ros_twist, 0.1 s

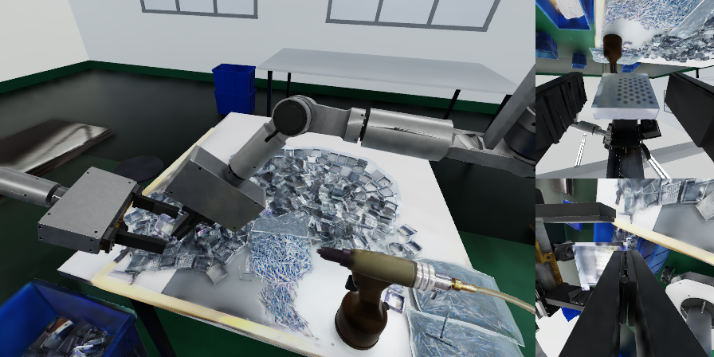R 578 154 262, 0 64 -77, 2 -77 -64, 1. L 577 182 265, 2 -91 -42, 100 2 1, 72. Base. Camera 251 -2 624, 81 -1 -59, 1 -100 3

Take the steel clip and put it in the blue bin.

right_twist: {linear: {x: 0.000, y: 0.000, z: 0.000}, angular: {x: 0.00, y: 0.00, z: 0.00}}
right_gripper: {position: 0.000}
left_twist: {linear: {x: -0.004, y: 0.001, z: -0.002}, angular: {x: 0.00, y: 0.00, z: 0.00}}
left_gripper: {position: 0.032}
cmd_vel: {linear: {x: 0.000, y: 0.000}, angular: {z: 0.00}}
